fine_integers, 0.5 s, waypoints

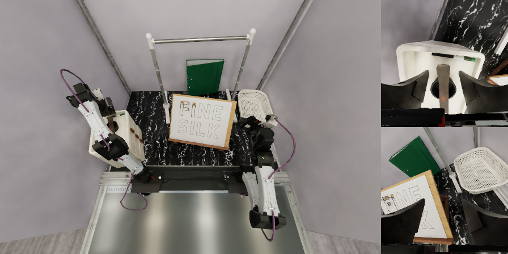R 256 -318 285, 98 -12 -14, -17 -89 -42, 85. L 303 508 285, 42 19 -89, 41 -91 0, 69. Camera -175 0 959, 51 2 -86, 0 -100 -2
25601,-31752,28455,-21378,6115,-19117,8480,30349,50843,28512,-28939,-6174,-7126,6882

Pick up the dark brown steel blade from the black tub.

25602,-31752,28460,-21377,6113,-19119,8480,30512,51023,26673,-29173,-6245,-6668,6798
